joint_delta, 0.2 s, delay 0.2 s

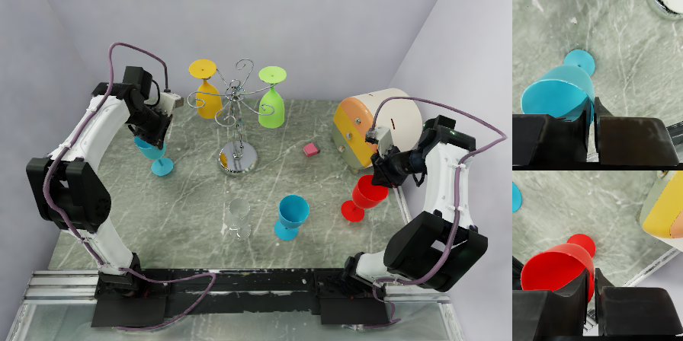R joints -27 82 75 -75 -30 -72, 253 -372 187, 35 39 -85, 74 -68 0, 5. L joints -6 104 95 -63 8 24, 379 258 169, 31 -19 -93, -51 -86 1, 4. Camera -124 -4 854, 52 -4 -86, -1 -100 4

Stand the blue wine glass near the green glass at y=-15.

R500500500500500500495 L501509550454501504496
